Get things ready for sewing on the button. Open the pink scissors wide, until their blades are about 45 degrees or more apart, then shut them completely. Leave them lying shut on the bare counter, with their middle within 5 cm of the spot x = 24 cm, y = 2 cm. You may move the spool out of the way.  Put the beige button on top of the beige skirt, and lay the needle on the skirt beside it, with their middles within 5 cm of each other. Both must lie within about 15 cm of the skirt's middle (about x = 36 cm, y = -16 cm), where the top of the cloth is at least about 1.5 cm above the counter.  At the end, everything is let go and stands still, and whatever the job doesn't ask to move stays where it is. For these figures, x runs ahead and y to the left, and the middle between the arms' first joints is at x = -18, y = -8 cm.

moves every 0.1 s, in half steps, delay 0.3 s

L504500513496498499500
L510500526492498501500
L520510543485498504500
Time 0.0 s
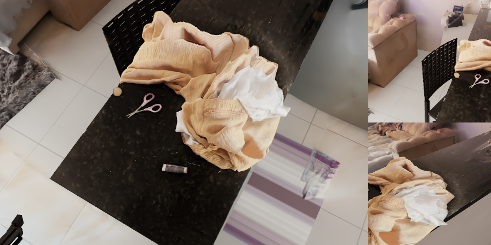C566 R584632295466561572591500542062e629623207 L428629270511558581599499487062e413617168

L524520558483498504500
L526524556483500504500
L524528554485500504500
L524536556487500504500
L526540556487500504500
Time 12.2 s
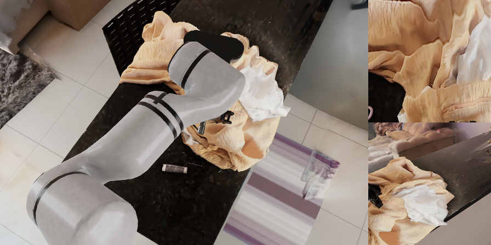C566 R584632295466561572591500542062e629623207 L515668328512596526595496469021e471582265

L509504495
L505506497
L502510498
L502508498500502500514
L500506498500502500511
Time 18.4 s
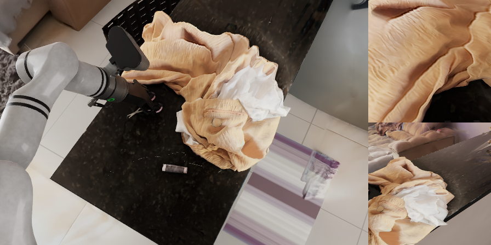C566 R584632295466561572591500542062e629623207 L481683347543586527552500415031e438605272

L496506497
L496506497
L496506497
L496506497
L496506497
L496506497
L496506497
L496506497
L496506497
L496502497
L496496497
L495498495498500502510
L493498493498500502510
L495498495500500500517
L492500497502500500512
L492500499500498500518
L492500501500498502513
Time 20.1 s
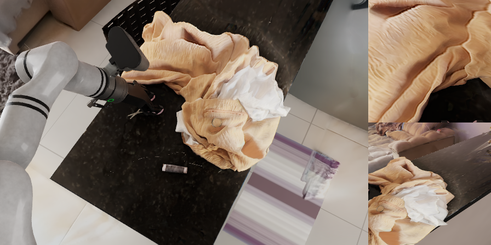C566 R584632295466561572591500542062e629623207 L481682346543586526552499414044e438605272

L494500501500498502507
L496498501
L496498501
hold
hold
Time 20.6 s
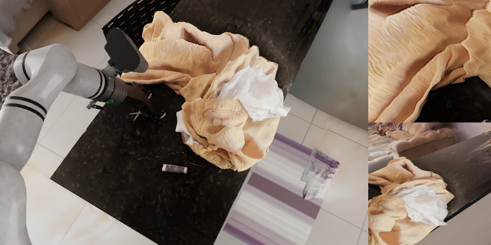C566 R584632295466561572591500542062e629623207 L481683345543586526552499415062e437604271

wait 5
L500500500500500500493
L500498500500500500492
L500500500500500500487
L500502498500502500491
L500502498500502498487
L500502500500500498490
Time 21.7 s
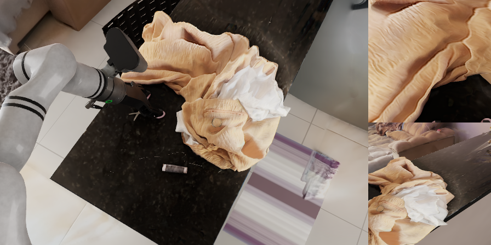C566 R584632295466561572591500542062e629623207 L480682345542587526553500415052e437604271

L500504500500498500486
L500506498500500500491
L500506498500502500487
L500506500500500500491
L500506500500498500486
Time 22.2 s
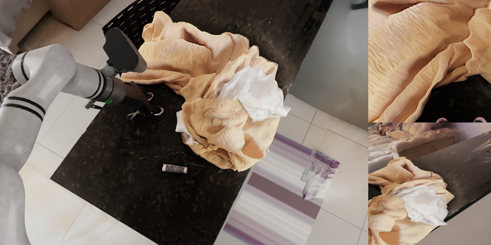C566 R584632295466561572591500542062e629623207 L480683345543586526552500415031e436604271

L502506500500500500490
L498506500500500500490
L500504500500500500494
L500504498498500500489
L500504498498500500489
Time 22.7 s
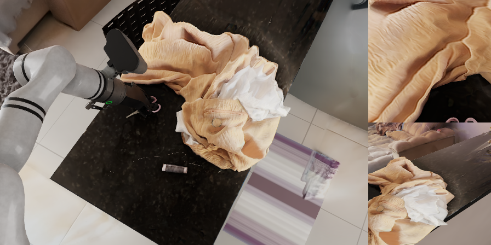C566 R584632295466561572591500542062e629623207 L480683346543586527552500415012e436604271

L502496500500500500490
L502490498
L499474494
L497458491
L494460489
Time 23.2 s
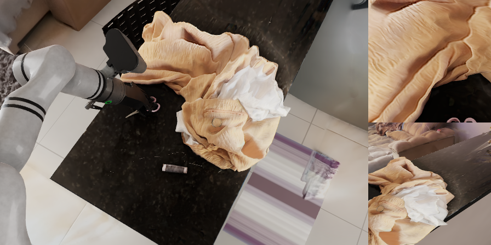C566 R584632295466561572591500542062e629623207 L480683345543587526552500415012e436604271

L492470485
L495484491
L498492500
hold
hold
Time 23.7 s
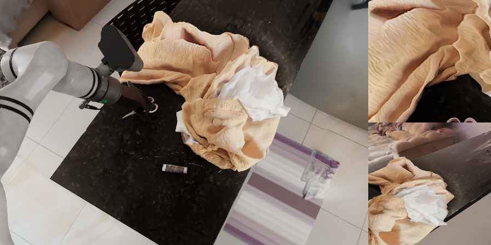C566 R584632295466561572591500542062e629623207 L478676342543587526552500415012e433599269

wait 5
L500498488500508500490
L500498474500516500490
L498504449500522500490
L496510431498526500490
L495508439498522500490
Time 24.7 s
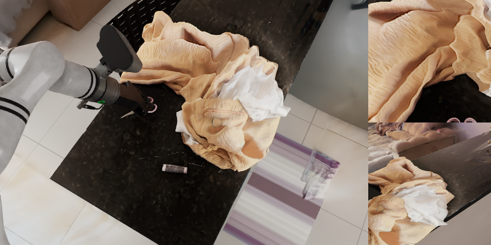C566 R584632295466561572591500542062e629623207 L479676340544586524547501412012e431598267

L495516451500520500490
L499522455500522500490
L498524459498518500490
L498516471498512500490
L498514484500508500490
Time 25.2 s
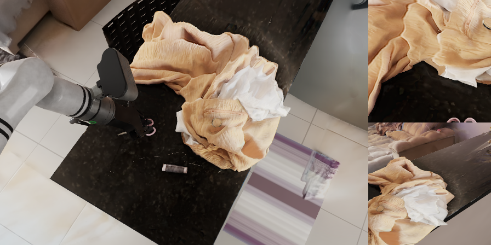C566 R584632295466561572591500542062e629623207 L478679326548587514527501404012e425598264

L500514488500506500490
L501512492500504500505
L500510498
L502506498500500500514
L502504498
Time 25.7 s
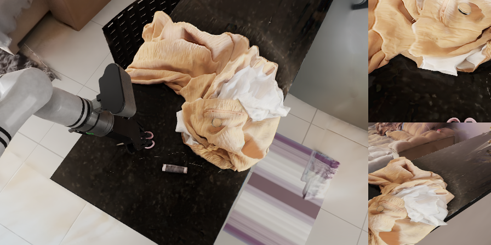C566 R584632295466561572591500542062e629623207 L478683321549587510520500402011e423599263

L501504496500502500496
L499506494498502500488
L499506496498502500492
L500504498
hold
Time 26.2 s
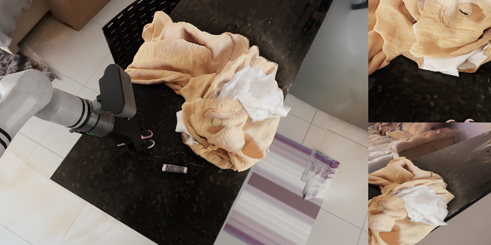C566 R584632295466561572591500542062e629623207 L478683322549586511520501402012e423600263

hold
L500500498500500500504
hold
L498492498500500502505
L498486498
L498480498
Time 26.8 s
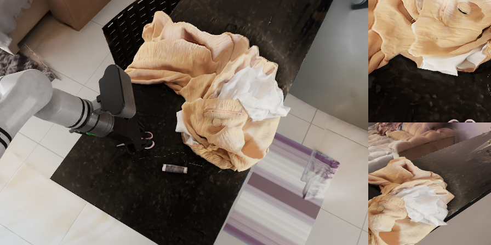C566 R584632295466561572591500542062e629623207 L478683322549586511520500402014e423599263

L500476502
L501482504
L501488504
L501492504
L501492504
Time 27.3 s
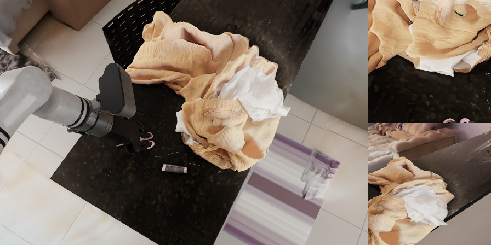C566 R584632295466561572591500542062e629623207 L478681321548587510520500402017e423598262

L502492502
L501492504
L501494504
L502498502
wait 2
L507490495503498507500
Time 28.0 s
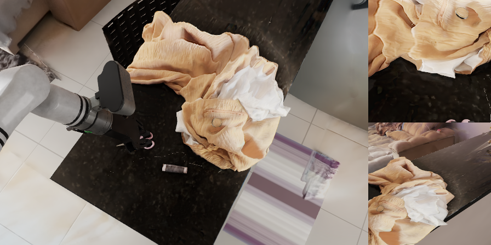C566 R584632295466561572591500542062e629623207 L478680321549587510520500402017e424595261

L511482492508498513500
L527474482517498523500
L536472473520496531500
L554478466524500532495
L558488466523500534495
L558496464522502532491
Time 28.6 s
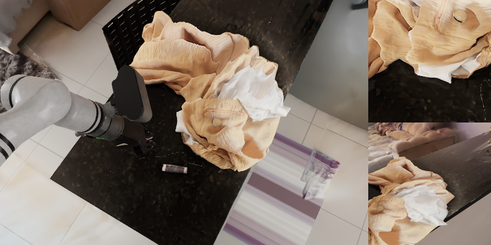C566 R584632295466561572591500542062e629623207 L482677317534592519525511404017e428586258

L555496470520504527494
L542502474515504522500
L534502479511504520496
L527502482509502518500
L520502485508502515500
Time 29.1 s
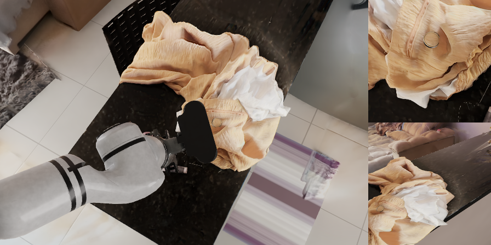C566 R584632295466561572591500542062e629623207 L494675310509593536525533409003e447571254

L514504488506502515500
L510504489504500513500
L509502491505500509500
L507502495507500509500
L507502493506500513500
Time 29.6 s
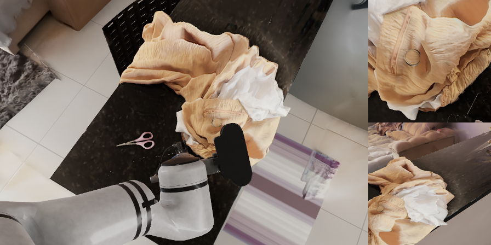C566 R584632295466561572591500542062e629623207 L499676307498591542520541411000e462567252

L507502491506500513500
L505502497503500507500
hold
hold
hold
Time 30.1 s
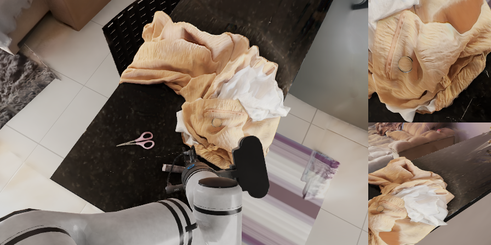C566 R584632295466561572591500542062e629623207 L501676305491588546518547413000e470567251

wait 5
L503508509
L506516517
L511530524
L512540526
L508536513
L504526503
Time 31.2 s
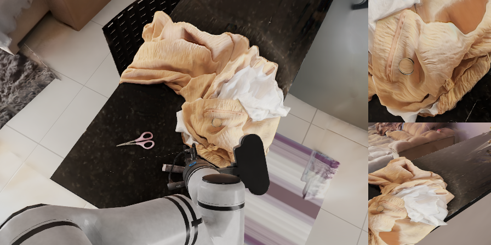C566 R584632295466561572591500542062e629623207 L502679309491588546518547414000e472569252

L504516499
L502512498
L503506492496500499500
L505506482492500499500
L509506469484498496500
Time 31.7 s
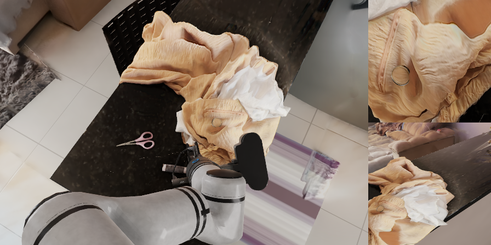C566 R584632295466561572591500542062e629623207 L503684311491588547518548414000e475573256

L510506459481498495500
L508506461481498495500
L507506465482498495500
L504506472486498496500
L503506480490498497500
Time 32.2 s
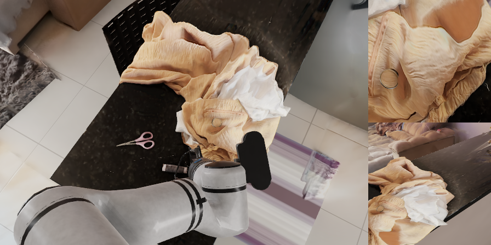C566 R584632295466561572591500542062e629623207 L504684305492593537517538409000e472573257

L502502486494498499500
L502498488
L501484492492500499500
L501468494486500496500
L504458501481498493514
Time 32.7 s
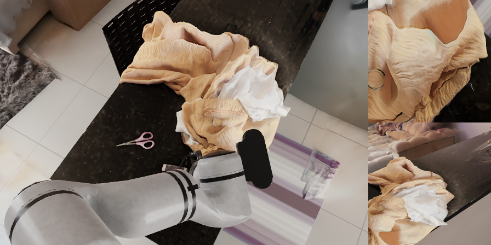C566 R584632295466561572591500542062e629623207 L505684302494595531519531407000e469574259

L504456499475496492508
L504466499473494492512
L504478499473496494506
L505492495478498497510
L505498497484498496506
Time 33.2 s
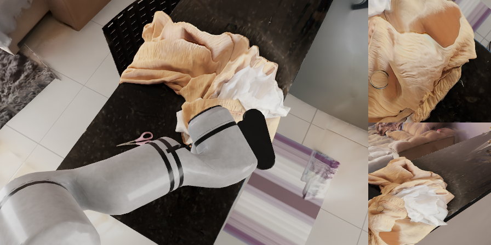C566 R584632295466561572591500542062e629623207 L506675300498599512519512403010e466577262

L503500496492500497500
hold
hold
hold
L502502498500508500500
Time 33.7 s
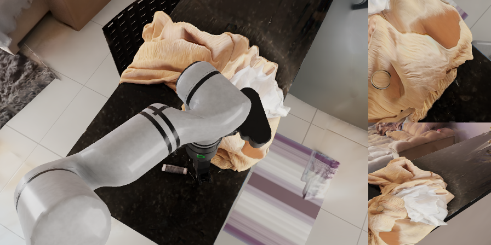C566 R584632295466561572591500542062e629623207 L506674300500600500520500402020e466582266

L500504498500516500500
L498508498500528500500
L498510498500536500500
L496510499500536500500
L496512499500536500500
L496512497500536500500
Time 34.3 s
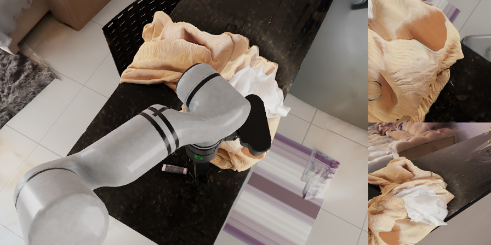C566 R584632295466561572591500542062e629623207 L506675299500600500501500400020e465583266

L499512496500538500500
L496514497500538500500
L496514497500536500500
L496514497500536500495
L498512498500538500495
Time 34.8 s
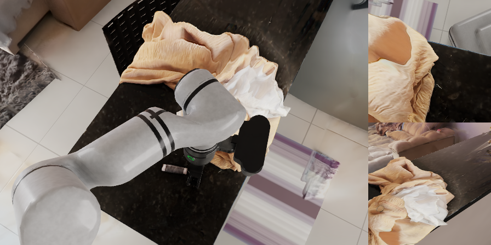C566 R584632295466561572591500542062e629623207 L505678299500600500466500406020e464585268

L496512497500538500500
L496512497500538500500
L496512497500538500500
L498512498500536500500
L500512498500530500500
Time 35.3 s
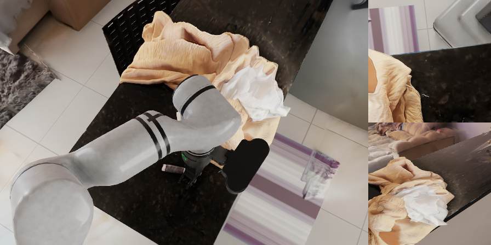C566 R584632295466561572591500542062e629623207 L504681298500600500432500427015e462587269

L500510498500524500500
L500510500500512500500
L500512500
L500510500
L500508500
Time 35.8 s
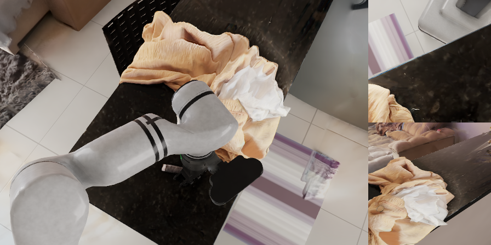C566 R584632295466561572591500542062e629623207 L503684298500600500419500442015e461588270

L500508500
L500506500
L500506500
L500506500
L500506500
L500506500
L500506500
L500506500
L500506500
L500506500
L500506500
L500506500
L500506500
L500506500500500500496
L500506500
L500506500500500500495
L500508500
L500508500500500500492
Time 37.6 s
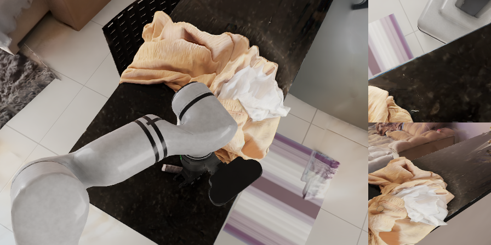C566 R584632295466561572591500542062e629623207 L503684298500600500419500442011e461589270

L500508500500500500495
L500506500
L500504500
L504494501
L510486503
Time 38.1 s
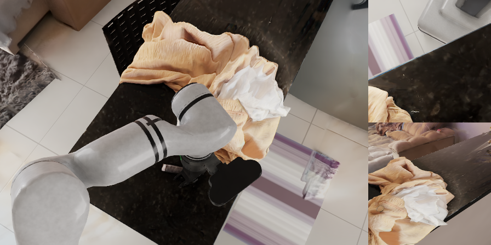C566 R584632295466561572591500542062e629623207 L503685298500600500419500442000e461589270

L512464504
L514448504
L509456505
L503468505
L502482502
L502490502
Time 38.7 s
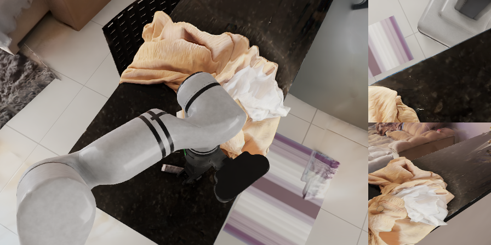C566 R584632295466561572591500542062e629623207 L505677299500600500419500442000e463587269

L502496502
hold
hold
hold
hold
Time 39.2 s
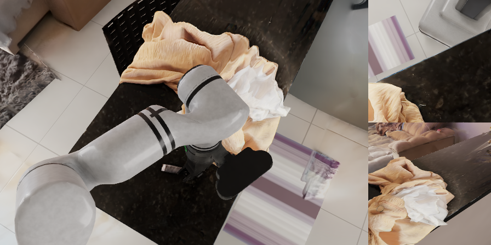C566 R584632295466561572591500542062e629623207 L505676299500600500419500442000e464586268

hold
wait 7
L500496500500492498500
L500492500501484496500
L498482500503474494500
L498476502503466492500
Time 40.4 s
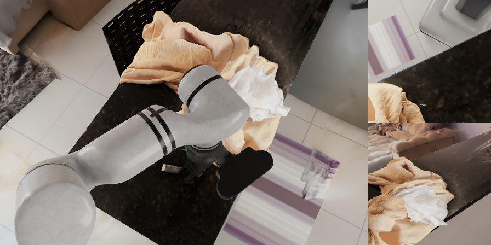C566 R584632295466561572591500542062e629623207 L506675299501600500421501439001e462585268

L497470504503464492500
L497468504503464492500
L497470510503464492500
L496470516503464492500
L496478528503464492500
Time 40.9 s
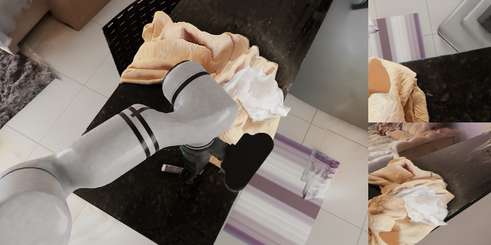C566 R584632295466561572591500542062e629623207 L506669299507600503442506419001e459581266

L496484540503464492500
L495494546503462492500
L499500544503462490500
L502504543503462492500
L502504543503464492500
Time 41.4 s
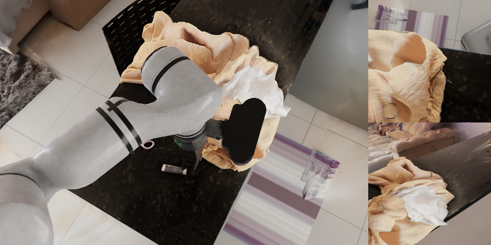C566 R584632295466561572591500542062e629623207 L505663306512599509473512404001e457579264

L506504541503464492500
L510504542503462492500
L512506540503464492500
L516504539501466492500
L516508539501464492500
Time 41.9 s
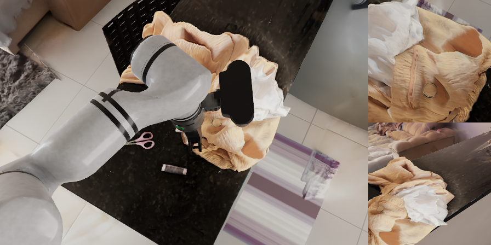C566 R584632295466561572591500542062e629623207 L506663318514597517509516402001e458580265

L519514537503464492500
L521522536503466492500
L522522532503470494500
L515520520501480496500
L514518516501482496500
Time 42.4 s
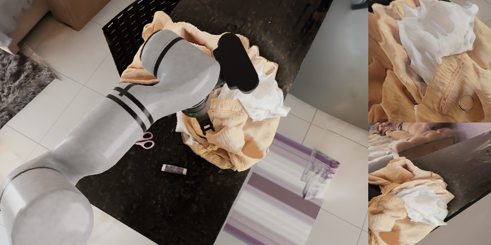C566 R584632295466561572591500542062e629623207 L510665328516596524543516411001e463583266

L512516516501478496500
L512514512502480498500
L509510507502488498500
L505512505500494500500
L501516504500494500500
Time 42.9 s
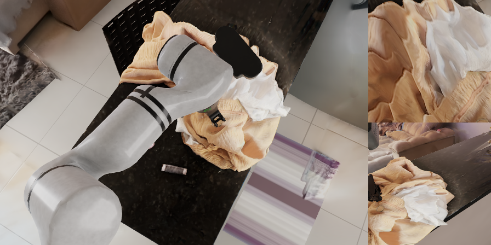C566 R584632295466561572591500542062e629623207 L514668333514595529561514422001e468586268

L500514502
L498512500
L496514499
L496512499
L496508499
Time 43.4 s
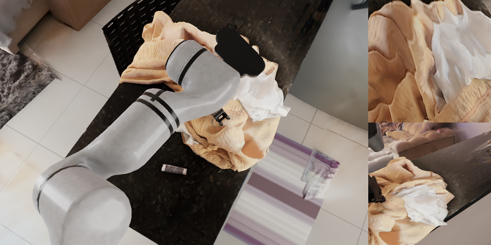C566 R584632295466561572591500542062e629623207 L515670334514594530564515424001e469586268

L496502499500498500514
L496500497500498500511
L496500499500500500508
hold
hold
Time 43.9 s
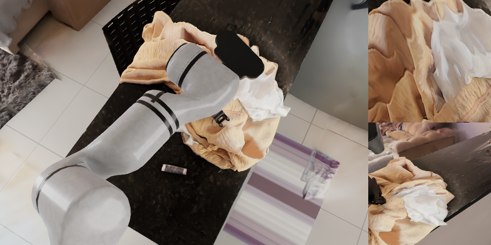C566 R584632295466561572591500542062e629623207 L515671333514594530564514425012e469586268

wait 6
L500494500
L500486500
L500466498
L501450494
L492436474500500500519
